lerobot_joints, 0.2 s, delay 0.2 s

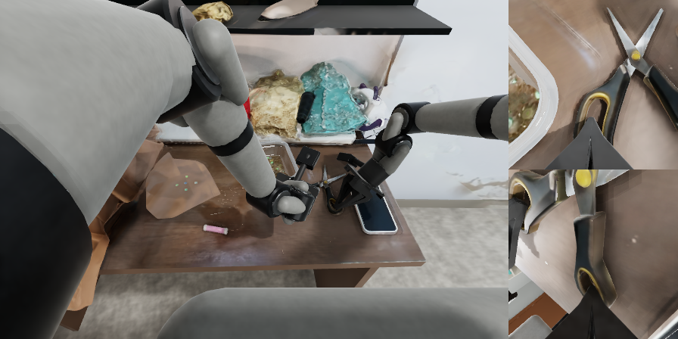R joints -67 31 -86 -53 95 67 -38, 432 -157 18, -27 60 -75, 3 -77 -63, 0. L joints -86 -8 -134 -81 131 -29 19, 475 -68 16, 62 -37 -69, -52 -85 -1, 0. Torso joints 579. Base. Camera 62 58 527, 69 -1 -72, 0 -100 1
{"right_j1.pos": -66.6, "right_j2.pos": 30.7, "right_j3.pos": -85.7, "right_j4.pos": -52.6, "right_j5.pos": 95.5, "right_j6.pos": 66.7, "right_j7.pos": -38.0, "right_grip.pos": 0, "left_j1.pos": -86.5, "left_j2.pos": -7.5, "left_j3.pos": -133.7, "left_j4.pos": -80.9, "left_j5.pos": 131.4, "left_j6.pos": -28.9, "left_j7.pos": 19.3, "left_grip.pos": 0, "t1.pos": 578.6, "forward.pos": 0.0, "left.pos": 0.0, "turn_left.pos": 0.0}

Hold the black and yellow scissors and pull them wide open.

{"right_j1.pos": -66.7, "right_j2.pos": 30.8, "right_j3.pos": -85.9, "right_j4.pos": -52.8, "right_j5.pos": 95.6, "right_j6.pos": 66.5, "right_j7.pos": -38.0, "right_grip.pos": 0, "left_j1.pos": -86.8, "left_j2.pos": -7.5, "left_j3.pos": -133.6, "left_j4.pos": -81.3, "left_j5.pos": 131.5, "left_j6.pos": -28.5, "left_j7.pos": 19.1, "left_grip.pos": 0, "t1.pos": 578.6, "forward.pos": 0.0, "left.pos": 0.0, "turn_left.pos": 0.0}
